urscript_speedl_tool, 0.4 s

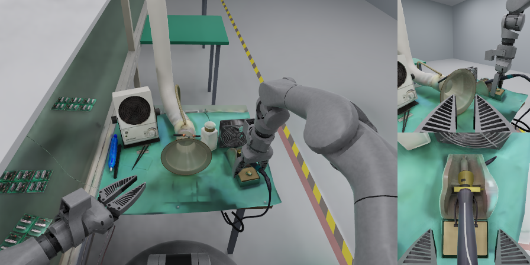R 208 779 622, -3 99 12, 97 0 25, 101. L -156 624 448, 63 14 77, 77 0 -63, 29. Camera 816, 2 68 73, 100 -3 0

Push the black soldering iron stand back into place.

speedl(in_tool([-0.003, 0.000, -0.175, 0.00, -0.01, 0.00]), a=5) # right
rq_move(39) # right
speedl(in_tool([0.000, 0.000, 0.000, 0.00, 0.00, 0.00]), a=5) # left
rq_move(190) # left
